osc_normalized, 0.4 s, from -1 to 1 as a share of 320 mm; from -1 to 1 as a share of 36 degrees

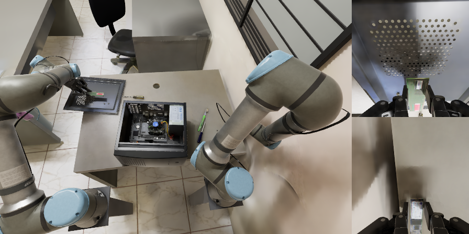R 392 -527 20, 14 -1 -99, 4 100 -1, 28. L 695 419 55, -9 -56 -82, 99 -17 1, 30. Camera -59 -14 980, 48 -12 -87, -13 -99 6

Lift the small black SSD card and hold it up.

[-0.001, 0.000, -0.010, 0.000, 0.000, 0.000, 0.36, 0.000, 0.000, 0.000, 0.000, 0.000, 0.000, 0.99]
